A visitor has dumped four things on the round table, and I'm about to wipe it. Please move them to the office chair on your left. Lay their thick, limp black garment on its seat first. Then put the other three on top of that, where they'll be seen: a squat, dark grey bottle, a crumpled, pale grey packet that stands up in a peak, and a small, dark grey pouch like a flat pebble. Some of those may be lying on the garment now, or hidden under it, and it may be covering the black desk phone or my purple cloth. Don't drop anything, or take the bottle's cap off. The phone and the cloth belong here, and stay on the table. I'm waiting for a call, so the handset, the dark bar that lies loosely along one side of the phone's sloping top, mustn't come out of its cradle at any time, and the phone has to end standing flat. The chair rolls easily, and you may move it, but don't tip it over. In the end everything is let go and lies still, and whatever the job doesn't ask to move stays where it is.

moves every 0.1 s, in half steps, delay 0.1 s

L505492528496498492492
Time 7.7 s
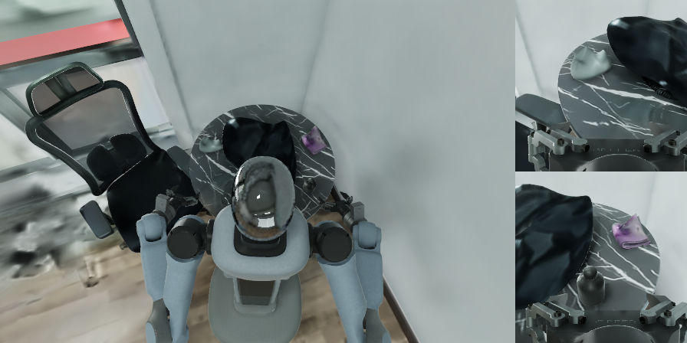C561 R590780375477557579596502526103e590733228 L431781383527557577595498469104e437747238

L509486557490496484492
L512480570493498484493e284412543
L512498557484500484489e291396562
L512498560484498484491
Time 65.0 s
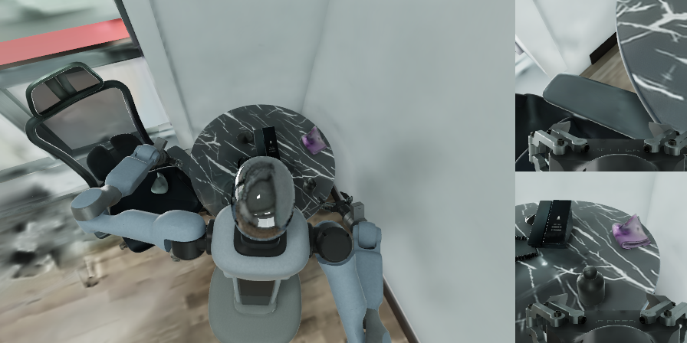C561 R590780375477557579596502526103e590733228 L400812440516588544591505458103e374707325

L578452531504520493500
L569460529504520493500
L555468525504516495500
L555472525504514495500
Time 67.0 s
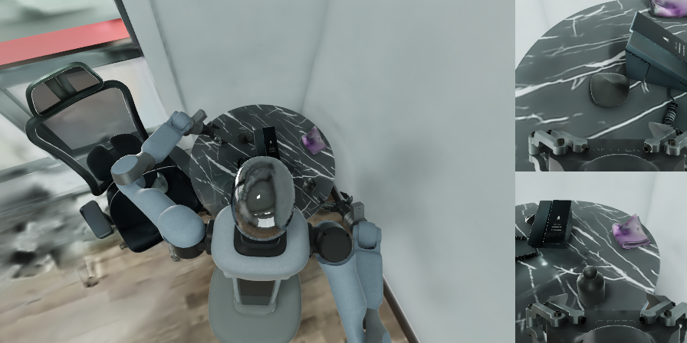C561 R590780375477557579596502526103e590733228 L467794467558576530548498412103e394713360

L524504512501508498500
L528504510501508498500
L521502510501506498500
L514504509498504499500
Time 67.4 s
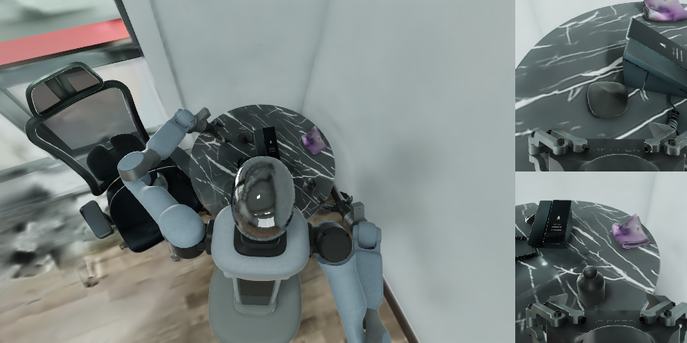C561 R590780375477557579596502526103e590733228 L472795470561574528543498410103e398714364

L512504507498504499500
L510502506
L507502504500504500500
L510502503
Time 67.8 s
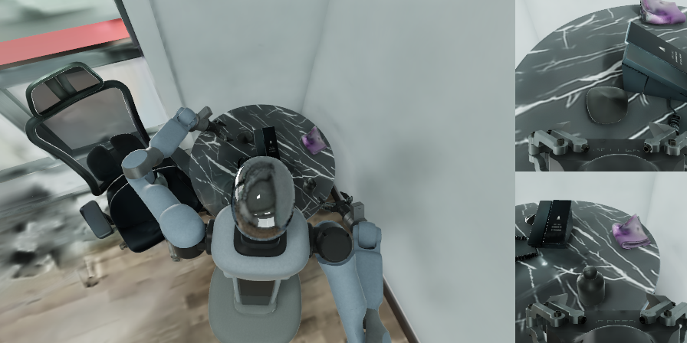C561 R590780375477557579596502526103e590733228 L474795471562574526541498409103e401714366

L510502506501502498500
L507502504
L503504500
L501504498
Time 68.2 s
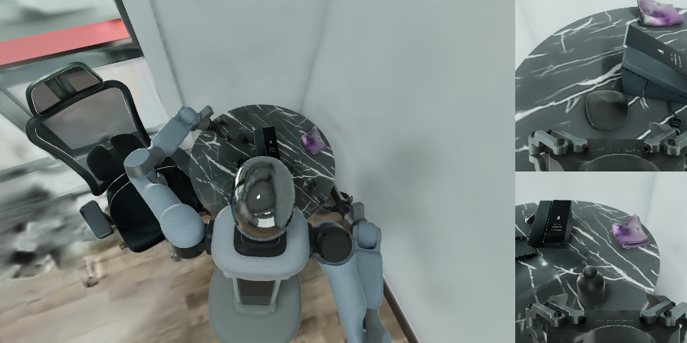C561 R590780375477557579596502526103e590733228 L476794472563573525539498408103e402715367

L501504498
L501504498
hold
hold
hold
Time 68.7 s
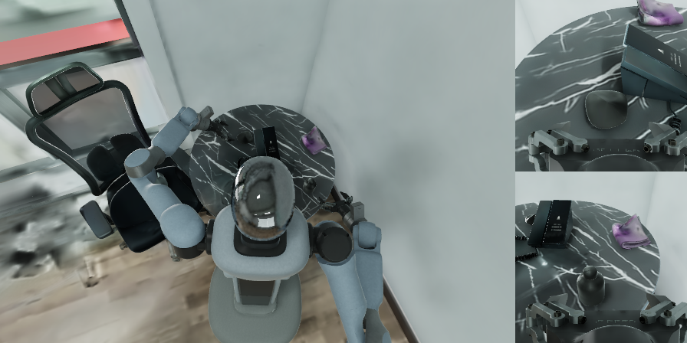C561 R590780375477557579596502526103e590733228 L476795472563573525539498408103e403715368

hold
L519520508
L540540518
L542544515
L534546515
L530552520
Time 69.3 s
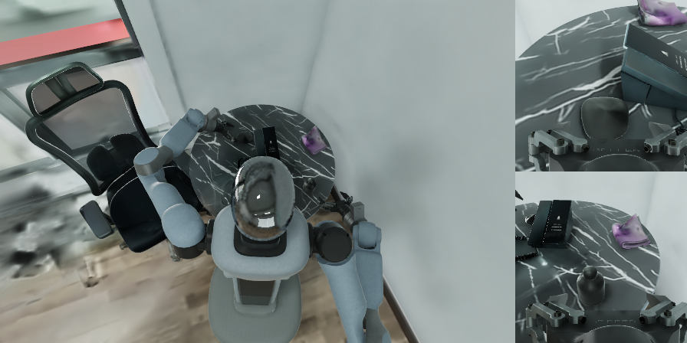C561 R590780375477557579596502526103e590733228 L484801475564573525539498408103e409719371

L534550513
L527544512
L517536514
L517532511
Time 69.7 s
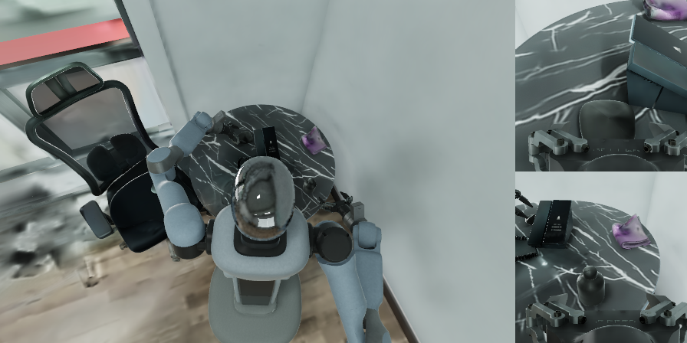C561 R590780375477557579596502526103e590733228 L491810478564573525539498408103e418723375

L512526507
L503516505
L503514503
L506514502
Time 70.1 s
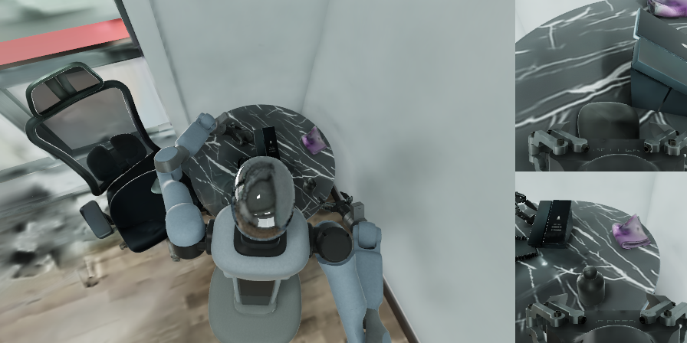C561 R590780375477557579596502526103e590733228 L494814479563573525540498408103e423725377

L509514502
L506512502
L503512503
L504512501
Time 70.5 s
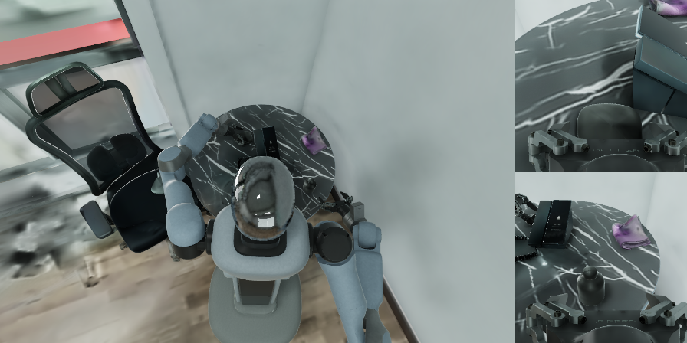C561 R590780375477557579596502526103e590733228 L496816480563573526540498408103e426726377

L504512501
L503510500
L498506499499502502460
L498504499499502502460
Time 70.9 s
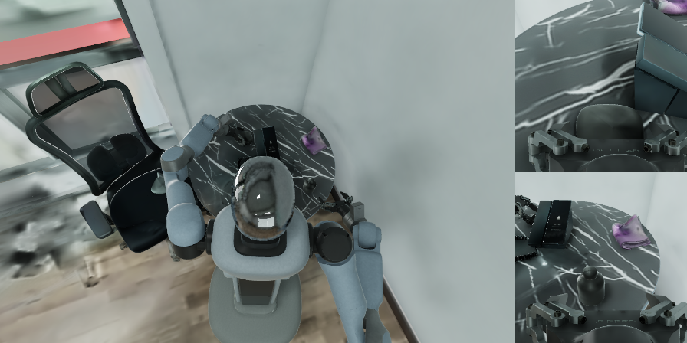C561 R590780375477557579596502526103e590733228 L497818480563573525539498408099e428727378

L497500500502502501460
L497500500502500501460
L497500500500500500460
L497500500500500500460
